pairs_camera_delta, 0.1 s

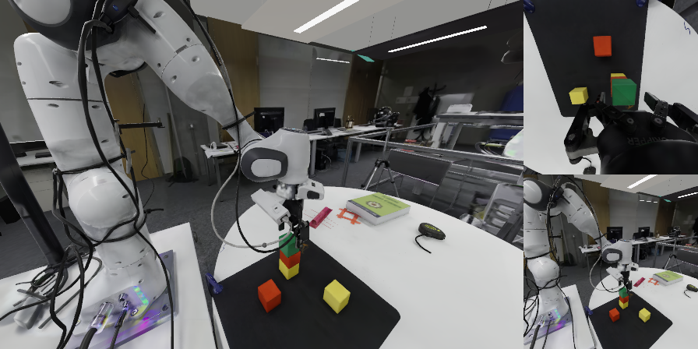R 89 206 538, 2 93 37, -48 -32 82, 85. Camera 540, -3 -93 -37

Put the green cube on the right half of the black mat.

position x=+2 y=+21 z=+6 rotation rx=-0.4 ry=-1.0 rz=-0.7 grip=-20
